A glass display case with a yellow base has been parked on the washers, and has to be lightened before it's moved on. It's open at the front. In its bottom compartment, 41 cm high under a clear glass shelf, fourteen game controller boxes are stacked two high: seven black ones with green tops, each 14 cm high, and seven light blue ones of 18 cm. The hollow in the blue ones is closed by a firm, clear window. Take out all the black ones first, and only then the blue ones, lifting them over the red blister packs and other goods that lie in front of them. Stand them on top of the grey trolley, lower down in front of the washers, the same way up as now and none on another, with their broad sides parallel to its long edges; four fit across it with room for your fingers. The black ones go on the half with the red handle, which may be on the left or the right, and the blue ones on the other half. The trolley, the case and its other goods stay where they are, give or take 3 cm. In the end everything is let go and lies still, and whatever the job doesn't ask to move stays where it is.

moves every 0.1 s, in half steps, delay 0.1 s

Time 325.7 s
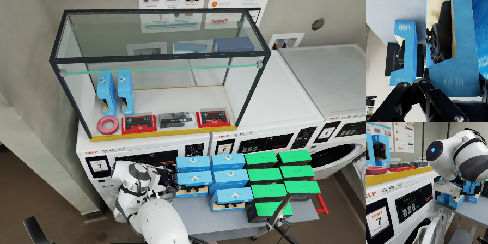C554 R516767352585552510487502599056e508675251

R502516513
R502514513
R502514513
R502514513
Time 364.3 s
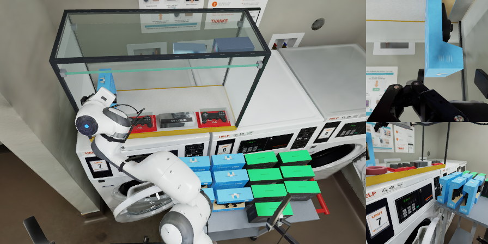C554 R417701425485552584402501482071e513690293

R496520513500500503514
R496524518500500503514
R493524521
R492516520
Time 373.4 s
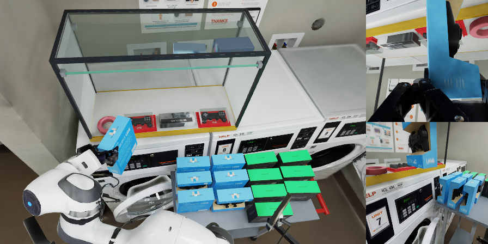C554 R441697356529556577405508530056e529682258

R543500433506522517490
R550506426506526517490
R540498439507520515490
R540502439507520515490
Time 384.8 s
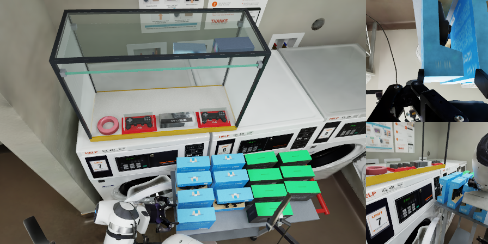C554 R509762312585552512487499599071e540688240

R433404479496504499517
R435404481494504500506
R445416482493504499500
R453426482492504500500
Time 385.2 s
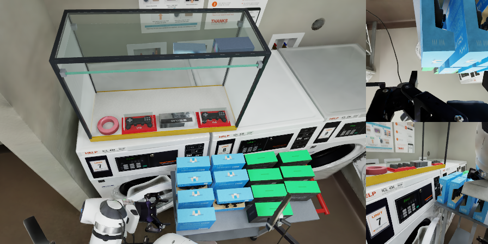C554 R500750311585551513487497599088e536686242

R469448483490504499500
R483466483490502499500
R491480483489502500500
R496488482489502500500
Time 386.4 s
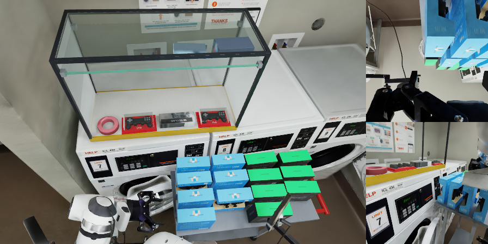C554 R495742309585552510488500599088e532683244

hold
hold
hold
hold
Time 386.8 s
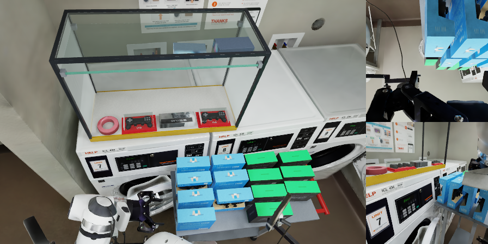C554 R495742309585552510488500599088e532683244

hold
hold
hold
hold
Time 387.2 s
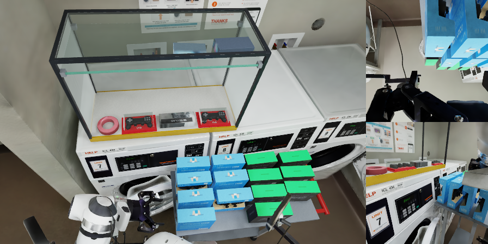C554 R495742309585552510488500599088e532683244

hold
hold
hold
hold
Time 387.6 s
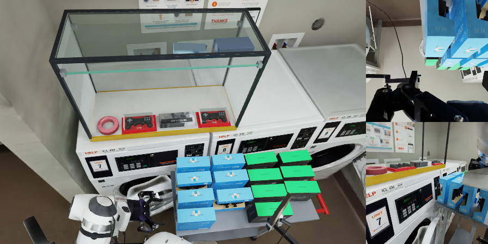C554 R495742309585552510488500599088e532683243

done
